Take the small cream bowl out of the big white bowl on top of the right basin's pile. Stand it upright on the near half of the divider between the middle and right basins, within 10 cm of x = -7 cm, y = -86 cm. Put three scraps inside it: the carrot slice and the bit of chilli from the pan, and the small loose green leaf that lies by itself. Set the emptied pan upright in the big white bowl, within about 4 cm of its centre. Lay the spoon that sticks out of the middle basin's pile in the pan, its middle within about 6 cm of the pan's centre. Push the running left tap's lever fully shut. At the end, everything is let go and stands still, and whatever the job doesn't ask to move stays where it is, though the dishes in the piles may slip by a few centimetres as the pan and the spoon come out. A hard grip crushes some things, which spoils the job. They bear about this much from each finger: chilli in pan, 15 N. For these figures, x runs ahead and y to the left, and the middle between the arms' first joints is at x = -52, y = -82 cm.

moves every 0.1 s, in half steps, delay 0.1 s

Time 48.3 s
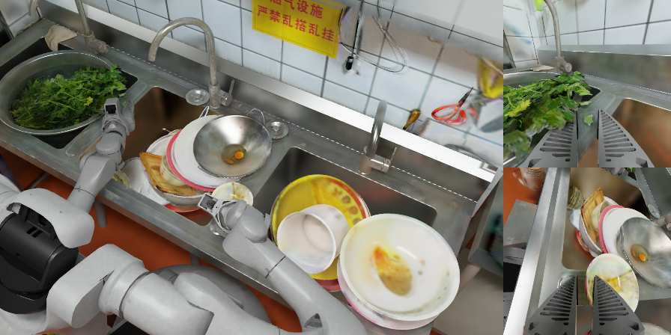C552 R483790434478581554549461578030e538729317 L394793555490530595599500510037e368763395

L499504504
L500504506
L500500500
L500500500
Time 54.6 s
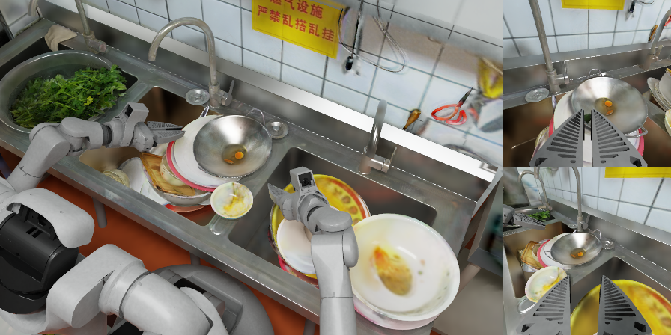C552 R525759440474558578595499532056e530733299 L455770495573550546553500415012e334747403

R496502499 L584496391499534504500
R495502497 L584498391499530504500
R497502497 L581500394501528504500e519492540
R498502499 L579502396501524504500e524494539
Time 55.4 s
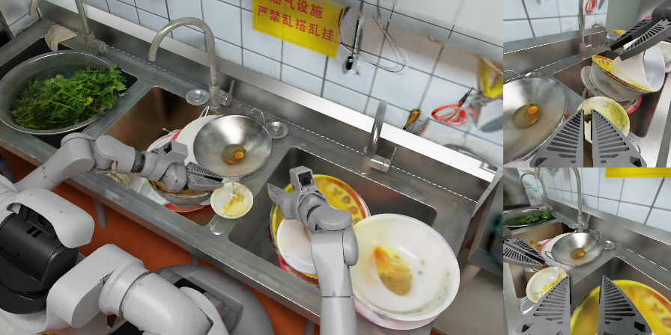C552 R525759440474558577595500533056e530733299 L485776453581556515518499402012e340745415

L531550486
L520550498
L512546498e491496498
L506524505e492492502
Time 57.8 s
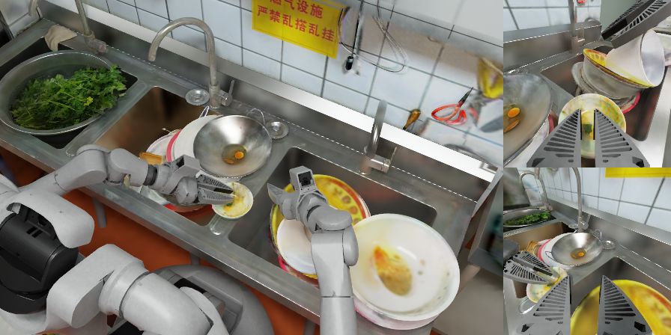C552 R525759440474558577595500533056e530733299 L492784447581557512514500401022e344744420

L507442571506518519513
L508450589506522525513
L508460610508522527516e553348632
L509466620509522524510e553338611
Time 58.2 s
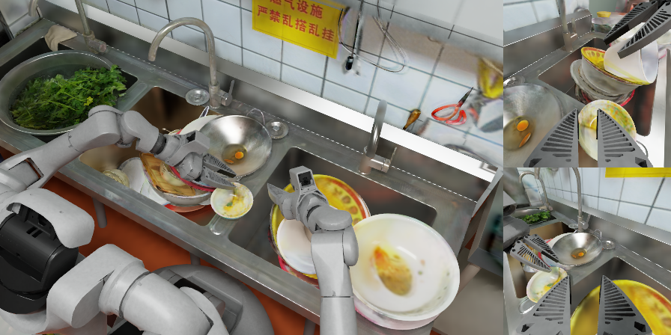C552 R525759440474558577595500533056e530733299 L494777456572569499498501400036e355729439

L509474633511522522510
L512482636513522521505
L517498624512520519500
L522506613510520518500
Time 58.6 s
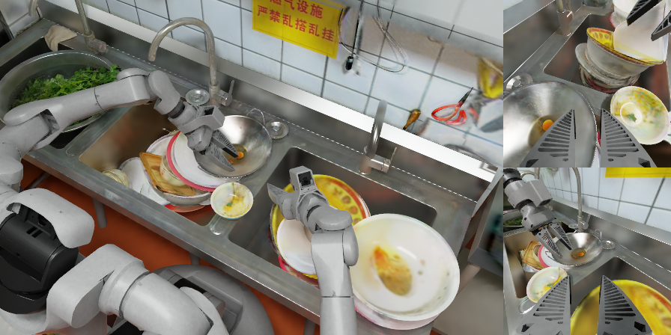C552 R525759440474558577595500533056e530733299 L493779474559580491482502402047e366705455

L521524596507518517500
L520532586507518515500
L515548564503514511500
L515554550503512510500
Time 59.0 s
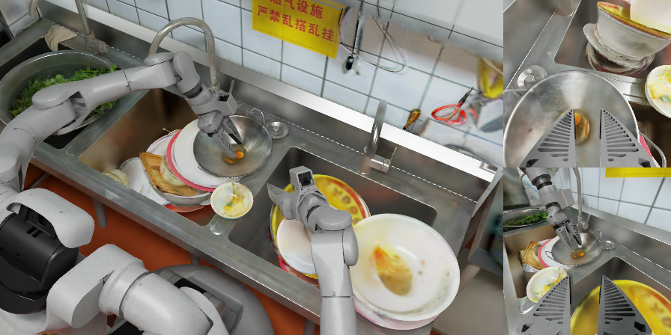C552 R525759440474558577595500533056e530733299 L496788494546588487468503405047e388694458

L510556526502508506500
L509548508
L500532500
L496518499e510496497
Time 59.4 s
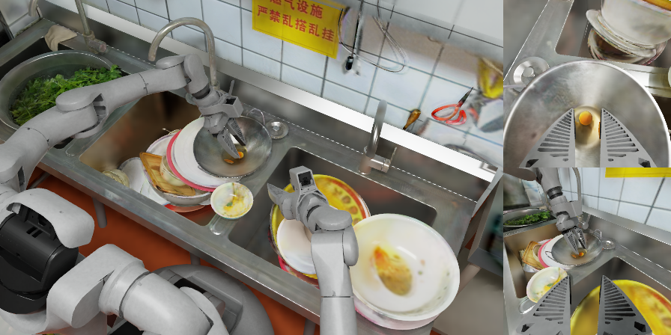C552 R525759440474558577595500533056e530733299 L498796500543589486464503407047e401694456

L496506501e506492500
L502494506
L503496503
hold
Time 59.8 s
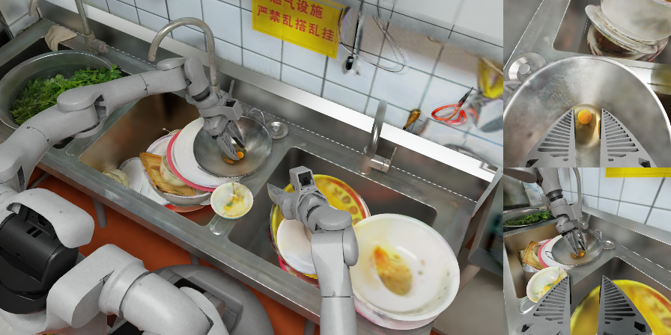C552 R525759440474558577595500533056e530733299 L497798499542590486463503407047e402694455

hold
hold
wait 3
L500502500501500502488
L501506502501500502488
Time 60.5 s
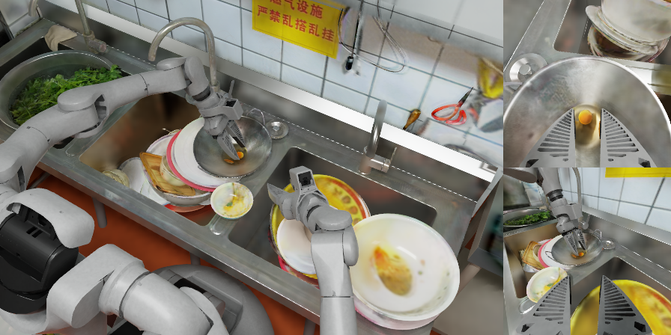C552 R525759440474558577595500533056e530733299 L497798500542590486463503407044e403694455

L502508501500500500494
L501512504
L501514504
L501514502
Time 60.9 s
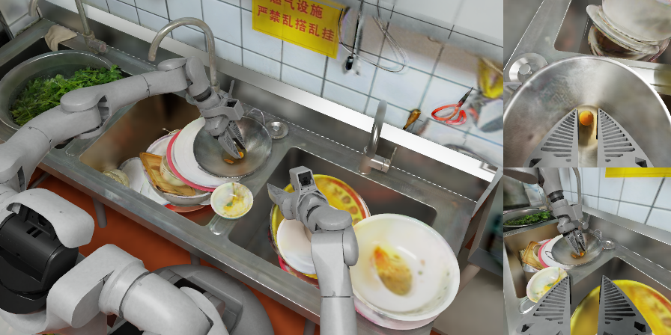C552 R525759440474558577595500533056e530733299 L498799500542590486463503407034e405694455

L500510500
L498508499
L496508499
L496510499e508492498
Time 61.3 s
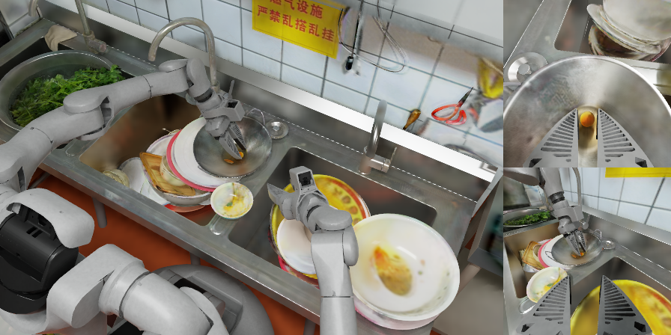C552 R525759440474558577595500533056e530733299 L499800500542590486463503407034e406694454

L496510501e510490497
L500500500500500500500
L500500500
L502496499
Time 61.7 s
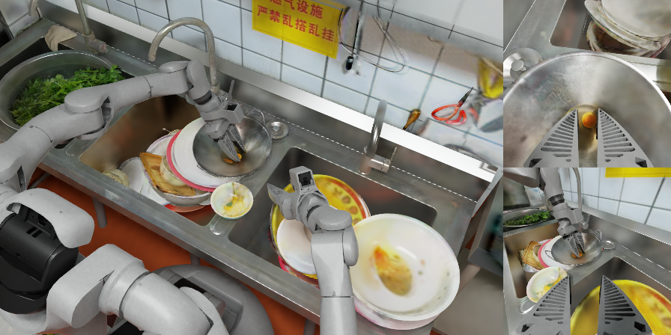C552 R525759440474558577595500533056e530733299 L497802499541590486463502407034e407693454

hold
hold
hold
L501500498503500497500
L499504498509500495500
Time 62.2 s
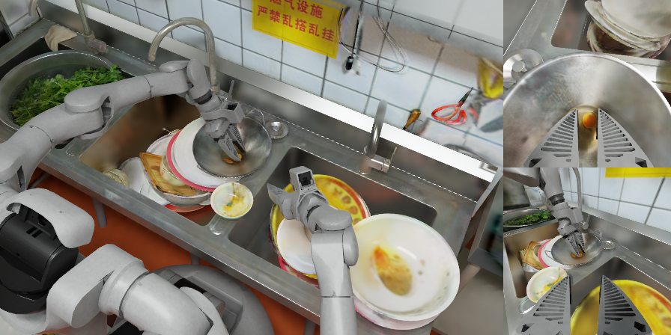C552 R525759440474558577595500533056e530733299 L498802499542590486462503407034e407693454

L494508500506500498500
L496508499
L500508500502500499489
L501510498502500499489
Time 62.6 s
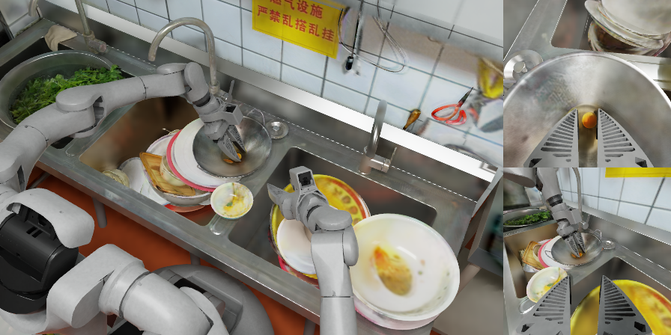C552 R525759440474558577595500533056e530733299 L498802500543590489463506407031e402694456

L499508498500500500495
L499506498
L499506498
L499506498
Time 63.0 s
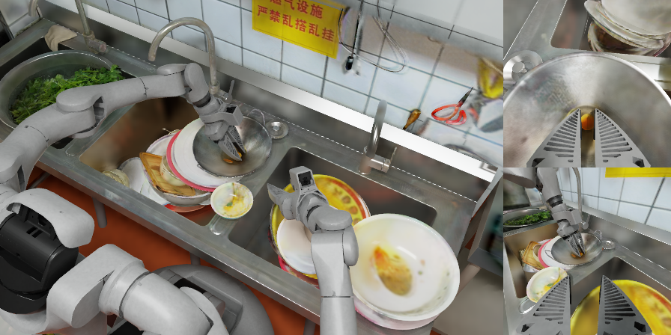C552 R525759440474558577595500533056e530733299 L498803500543590489463506407023e402694456

L499506498
L499502498
L498498499
L499496498
L500500500
hold
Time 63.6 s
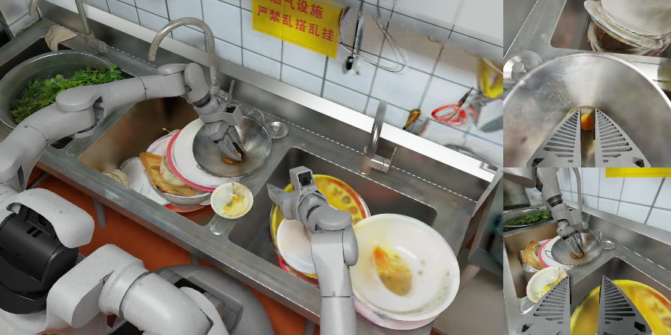C552 R525759440474558577595500533056e530733299 L498802499543590489463506407023e402694456

hold
hold
hold
hold
hold
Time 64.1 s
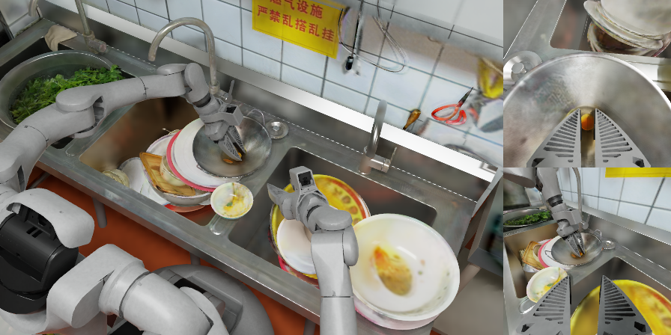C552 R525759440474558577595500533056e530733299 L498802499543590488462506408023e402694456

hold
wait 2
L494500502500500500507
L490502503500500500507
L489504503
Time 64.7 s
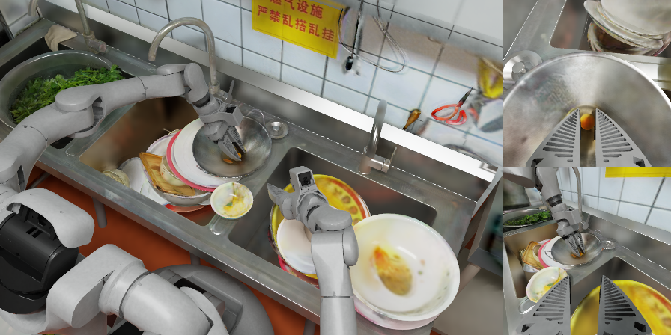C552 R525759440474558577595500533056e530733299 L497802500543590489463506408027e401694456

L492504502
hold
hold
L500500500
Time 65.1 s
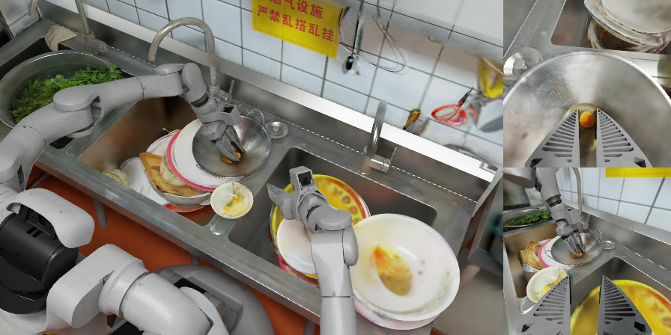C552 R525759440474558577595500533056e530733299 L496803500543590489463506407029e400694456

hold
hold
hold
L499500498500500500493
L499500498500500500493
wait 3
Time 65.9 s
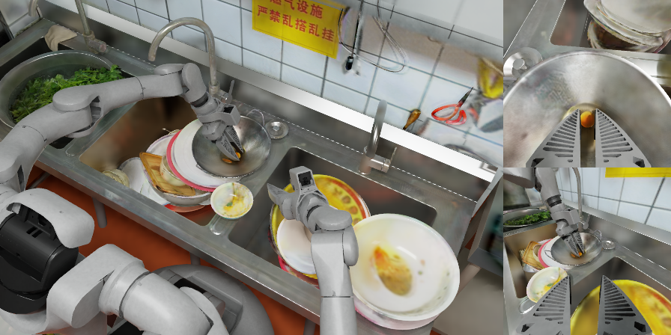C552 R525759440474558577595500533056e530733299 L496803500543590489463506408025e399694456

hold
hold
L500498500
hold
hold
L500500500
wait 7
L500480500
L500460500
L502438493499498498500
L502428487499498496500
L500426473499494490500
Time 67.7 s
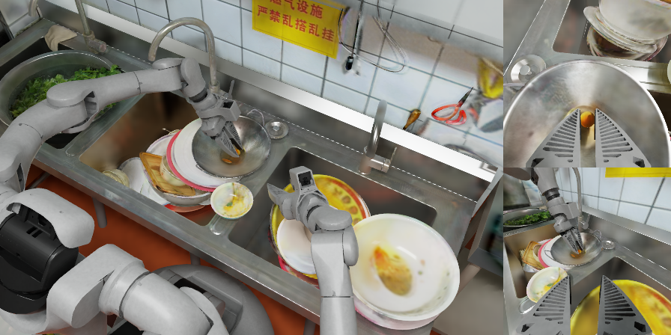C552 R525759440474558577595500533056e530733299 L496795498543589488463506407025e395691457

L500426458498490486500
L492438438495488485500
L489446424492486481500
L485460410492484480500
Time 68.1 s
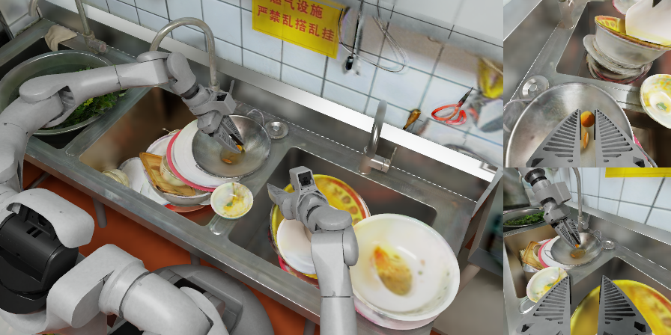C552 R525759440474558577595500533056e530733299 L498780488554584490471507405025e378690459

L484472405492484480500
L483490395492484480500
L483502390492484480500
L484524386490484480500e421570455
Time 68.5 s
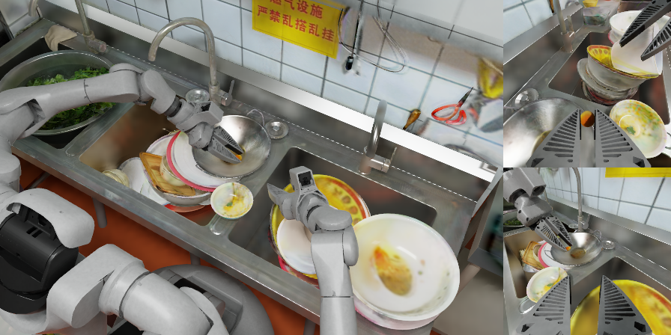C552 R525759440474558577595500533056e530733299 L498771472567574493482506402025e361695455

L487534387490486482500e430572450
L488552391489488485500
L492552406492490486500
L495552437493492490500
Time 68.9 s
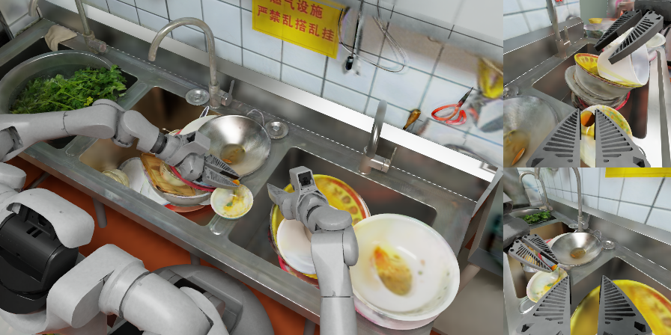C552 R525759440474558577595500533056e530733299 L496776450578563498495503400025e347708446

L497552455495496491500
L499548482
L500542494
L503522503
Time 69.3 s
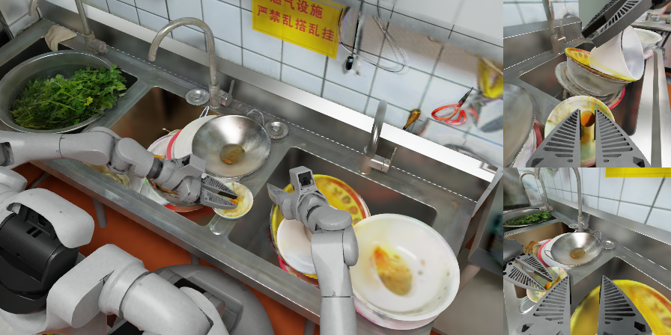C552 R525759440474558577595500533056e530733299 L495785442581559498497500400025e343714442

L505506503
L506496505
L505496503
L503496503
L503496503
L503498503
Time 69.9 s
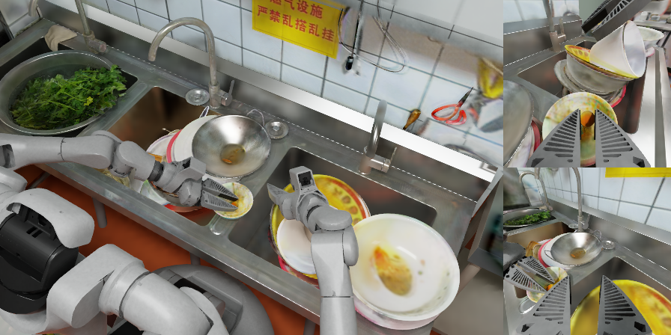C552 R525759440474558577595500533056e530733299 L495788442581559498497500400025e343715442

hold
hold
hold
hold
L500500500500500500511
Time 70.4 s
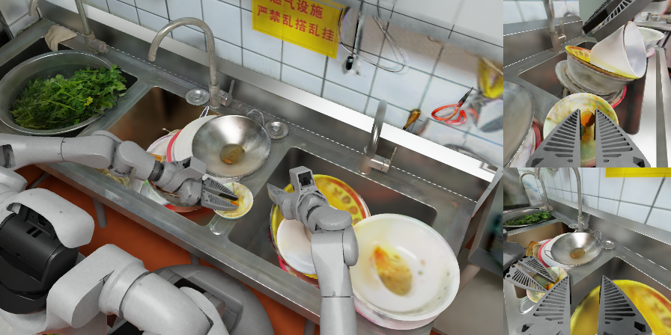C552 R525760440474558577595500533056e530733299 L495788443581559498497501400025e343715442

L500500500500500500511
L500500500500500500508
hold
hold
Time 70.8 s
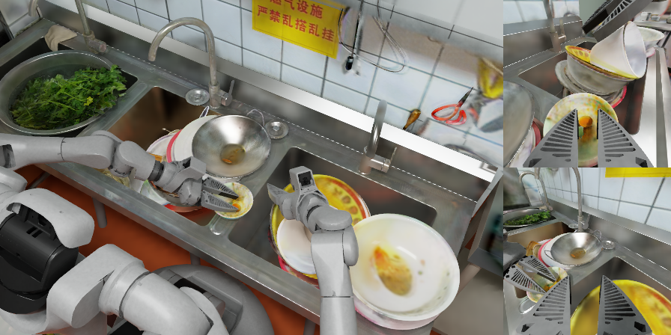C552 R525760440474558577595500533056e530733299 L495788443581559498497501400035e343715442

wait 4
L501480502
L499460502
L495446518500504506500
L493444533502510512500
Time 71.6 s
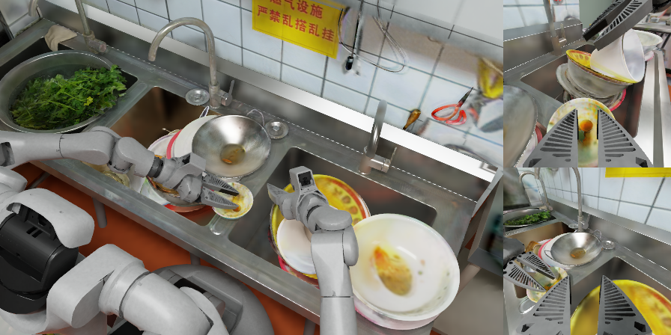C552 R525760440474558577595500533056e530733299 L495783443581559497497500400035e344713443

L492444563506514519500
L491450580507518523500
L491462595509520524500
L493470602509520524500
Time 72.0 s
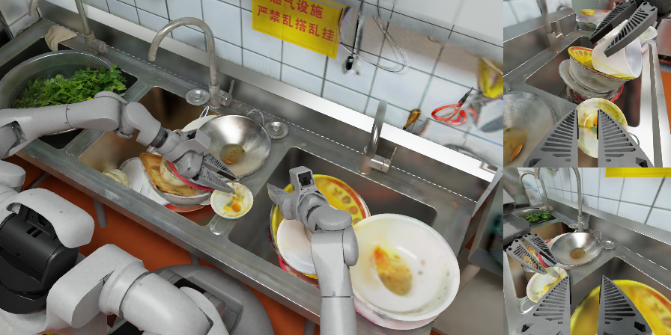C552 R525760440474558577595500533056e530733299 L493776451572568491487500401035e349705449

L494484604509520524500
L497492607509520522500
L500506604508520520500
L502518604508520520500
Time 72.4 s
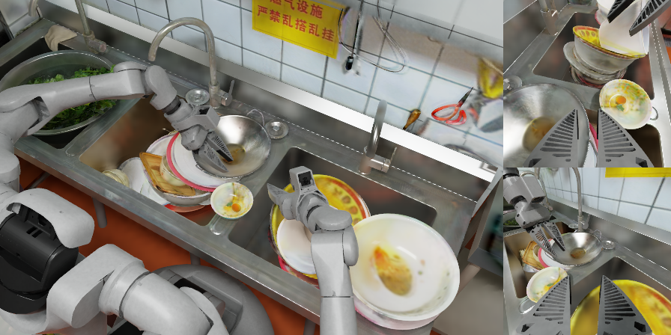C552 R525760440474558577595500533056e530733299 L489779472554583483469501405035e366694457

L503534591508518519500
L504542582507516515500
L503550560503512511500
L505554544502510508500
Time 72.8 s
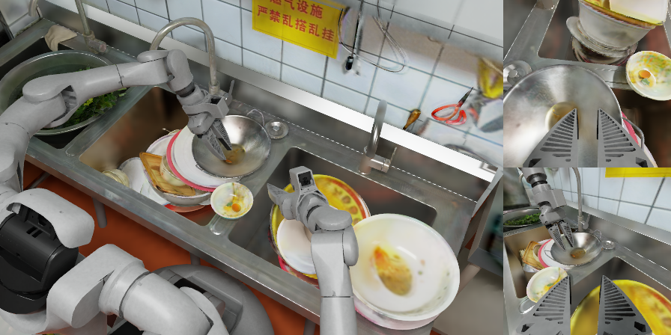C552 R525760440474558577595500533056e530733299 L487788490540590481458500409035e384689459

L506550521501506504500
L506546506
L502528499
L500512500
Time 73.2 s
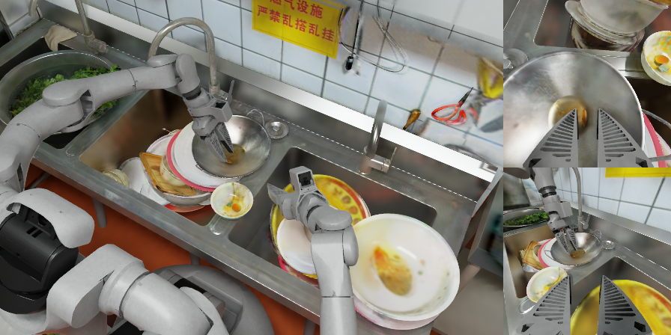C552 R525760440474558577595500533056e530733299 L487797494537591480455499411035e394691458

hold
hold
L503504503502500499487
L503506503502500499487
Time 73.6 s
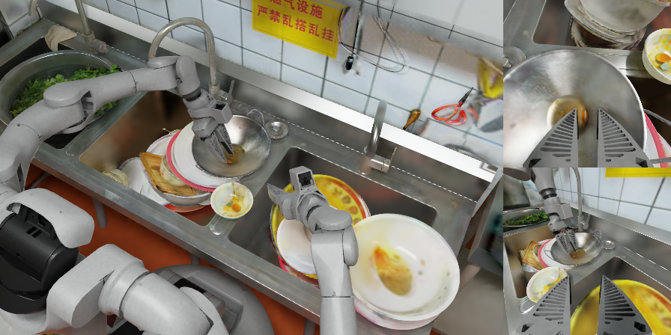C552 R525760440474558577595500533056e530733299 L487798494537591481455499411032e395692458

L501508504500500500494
L502510506
L501506504e518488497
L502506501e518488497
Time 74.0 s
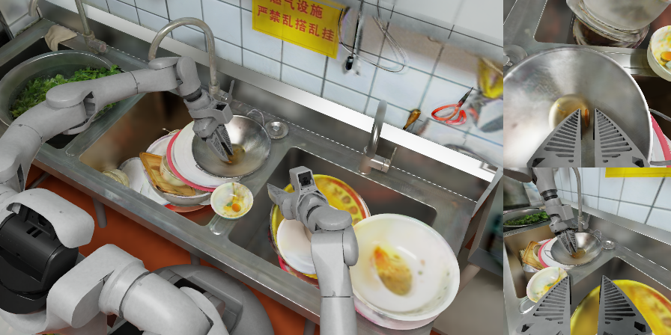C552 R525760440474558577595500533056e530733299 L488799495537591481455500411022e396693457

L511494509
L509498503
L506502500
L504504501
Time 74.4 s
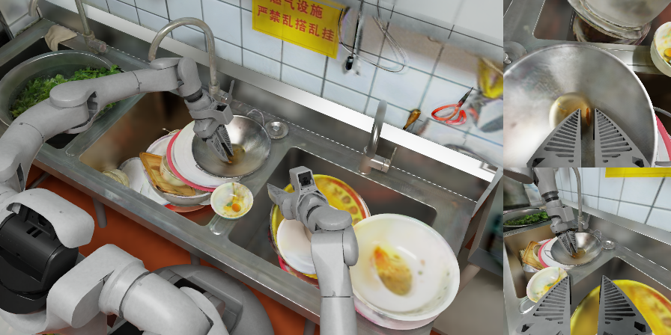C552 R525760440474558577595500533056e530733299 L488801496536591481455500411022e399691457

L503504497
L503502495
L501502496e510488499
L501504496e512488498
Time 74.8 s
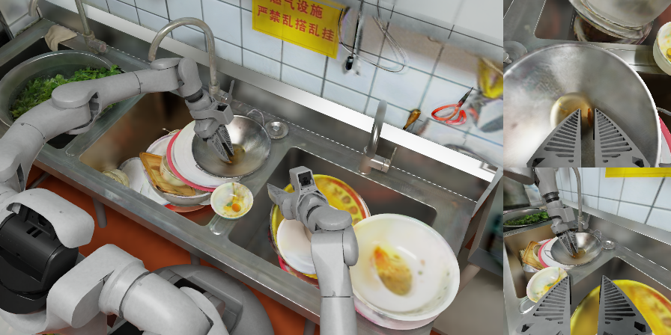C552 R525760440474558577595500533056e530733299 L488802496536591481455499411022e400692456

L508492506
L500500500500500500500
L500500500
hold
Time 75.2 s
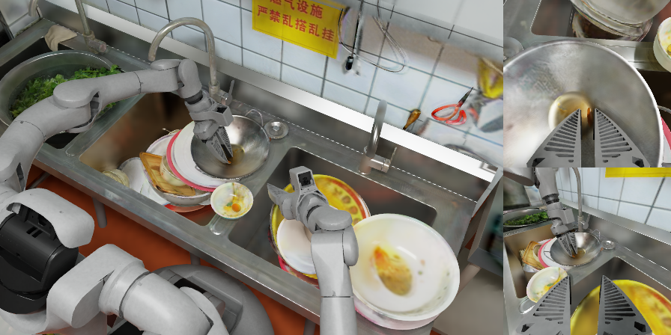C552 R525760440474558577595500533056e530733299 L487803497536591481454500411022e401690456

L504496499
L501496498
L501496498
L501496498
hold
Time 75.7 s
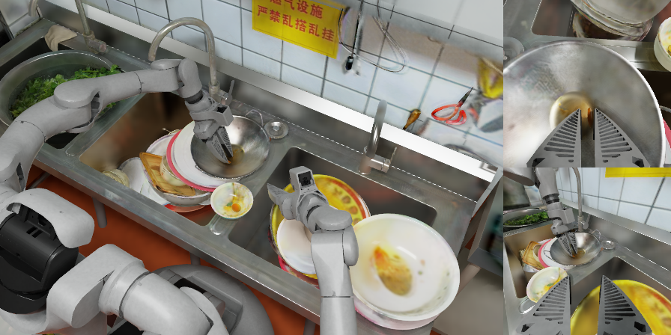C552 R525760440474558577595500533056e530733299 L487803497536592481454500411022e402690456

hold
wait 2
L501502504500500500492
L505506509500500500492
L507510510
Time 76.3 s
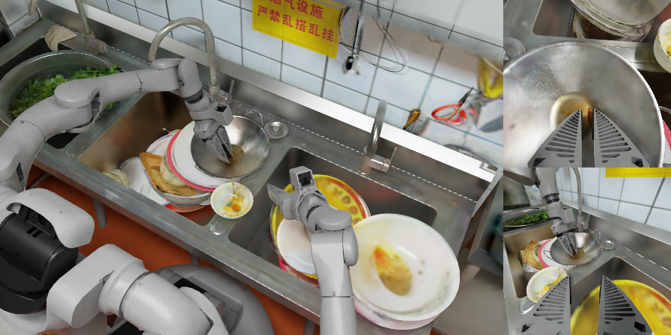C552 R525760440474558577595500533056e530733299 L488803497536591481455499411016e403690456

L506510505
L501508502
L498506501
L498504501
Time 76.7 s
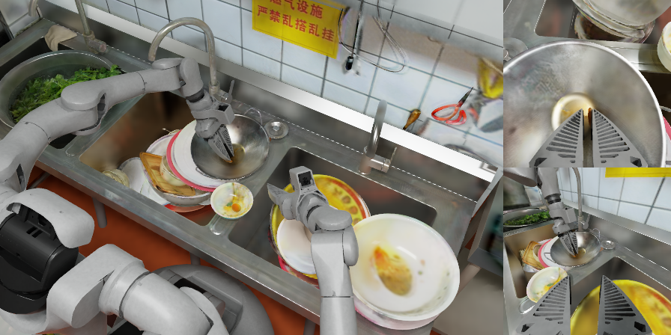C552 R525760440474558577595500533056e530733299 L489803498536591480455499411013e406691454

L497504503
L497506505
L497506505
L497506503502500501495
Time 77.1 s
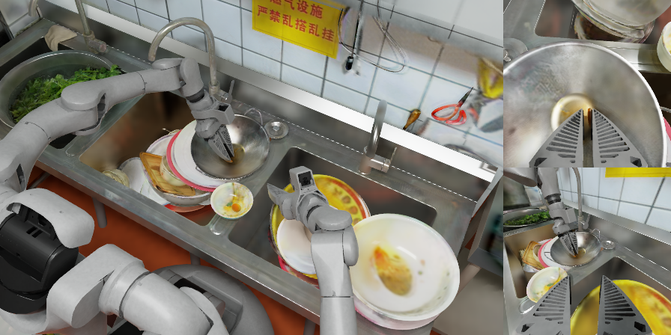C552 R525760440474558577595500533056e530733299 L489803498536591480455499411014e406691455

L496504501502500499495
L497504503
L495504506e506498498
L497504505e510498497
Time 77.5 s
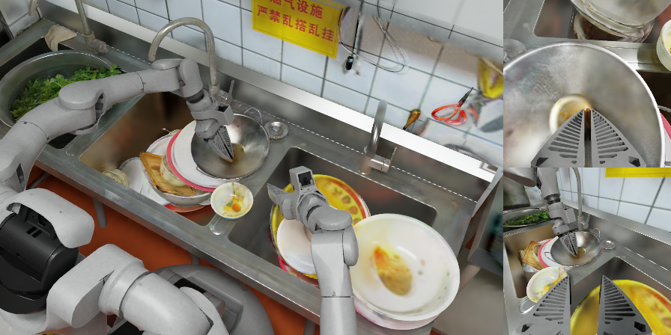C552 R525760440474558577595500533056e530733299 L489803498537591481454500411007e405691455

L499500504
hold
hold
hold
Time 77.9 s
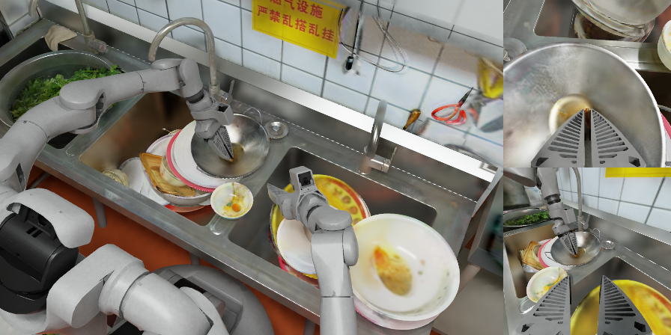C552 R525760440474558577595500533056e530733299 L489803498537591481454500411007e405690455

L499502502
L500500500
hold
hold
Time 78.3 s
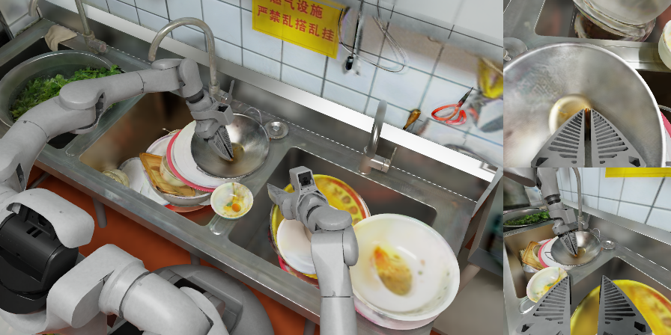C552 R525760440474558577595500533056e530733299 L489803498537591481455500411007e405690455

hold
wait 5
L500496500
L502496506501500498500
L505498509505500496500
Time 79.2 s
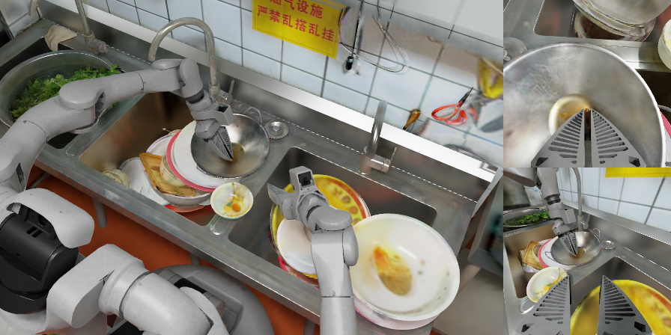C552 R525760440474558577595500533056e530733299 L489803498537591481455500411007e405690455

L506498506
L504498507506502498500
L505498511505502496500
L503498510
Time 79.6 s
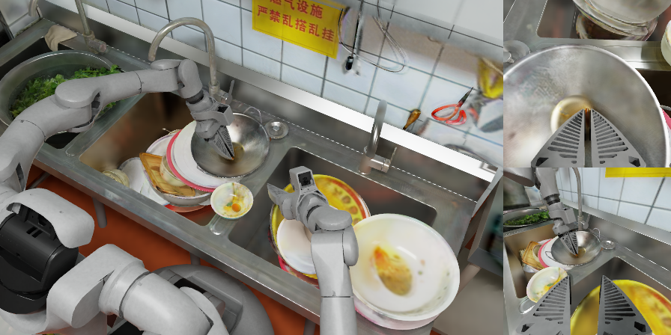C552 R525760440474558577595500533056e530733299 L490803499538591484454504411007e403690456

L501500504
hold
hold
hold
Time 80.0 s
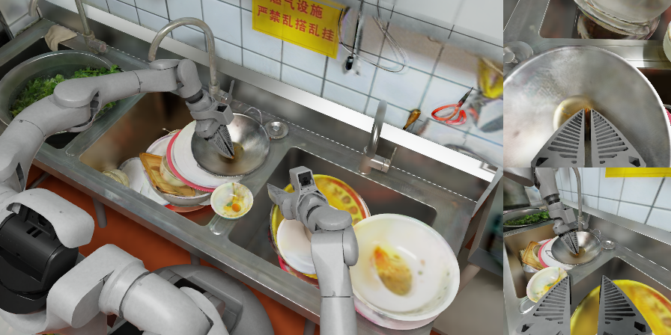C552 R525760440474558577595500533056e530733299 L490803500539591485454505411007e402690456

hold
L502498499502500499507
L501496498502500499507
L498496501
L499496502
L499496502
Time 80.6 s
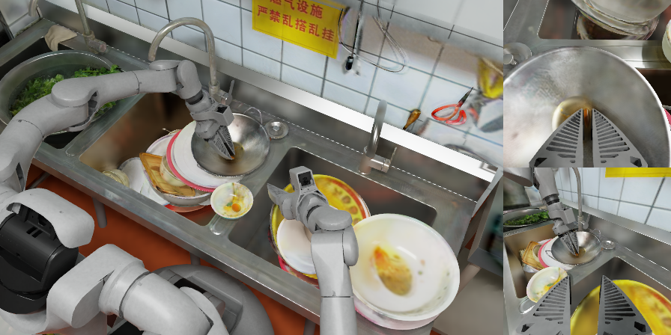C552 R525760440474558577595500533056e530733299 L490803500539591485454506411013e401690456

L501500504
L501504504
L501506502
L499508498
